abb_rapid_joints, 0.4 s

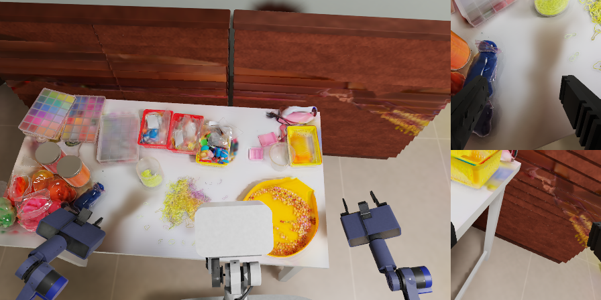R joints -84 67 106 -133 20 28 -11, 434 -425 99, 92 1 -38, 14 -94 31, 82. L joints 40 60 -64 -132 -15 83 -8, 390 398 170, 61 -17 -77, -47 -86 -19, 45. Camera 79 13 1216, 44 -1 -90, -4 -100 0
T_ROB_R: MoveAbsJ [-83.6,66.9,106.0,-132.8,19.8,28.1,-11.0], vmax, fine, tool0;
T_ROB_R: g_MoveTo 82.0;
T_ROB_L: MoveAbsJ [39.8,60.2,-64.3,-132.4,-15.3,83.1,-8.0], vmax, fine, tool0;
T_ROB_L: g_MoveTo 44.5;

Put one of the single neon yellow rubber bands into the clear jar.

T_ROB_R: MoveAbsJ [-83.5,67.2,105.8,-132.9,19.7,28.3,-11.1], vmax, fine, tool0;
T_ROB_L: MoveAbsJ [35.7,61.3,-61.1,-128.4,-18.5,85.7,-5.6], vmax, fine, tool0;
T_ROB_L: g_MoveTo 43.9;
